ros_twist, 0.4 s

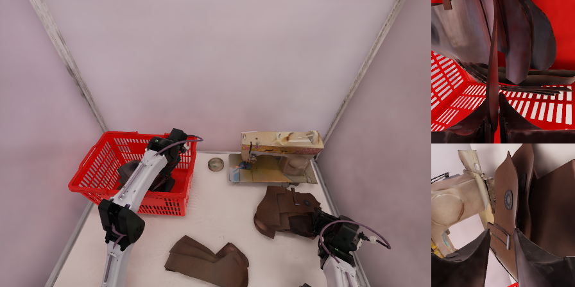R 289 -437 111, 77 -37 -52, -47 23 -85, 25. L 456 195 187, 44 29 -85, -40 -79 -47, 2. Camera -68 -22 878, 71 -2 -71, -3 -100 0

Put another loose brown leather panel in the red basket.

right_twist: {linear: {x: -0.001, y: 0.000, z: 0.000}, angular: {x: 0.00, y: 0.01, z: -0.01}}
right_gripper: {position: 0.026}
left_twist: {linear: {x: 0.000, y: 0.001, z: -0.001}, angular: {x: 0.00, y: 0.02, z: -0.01}}
left_gripper: {position: 0.000}
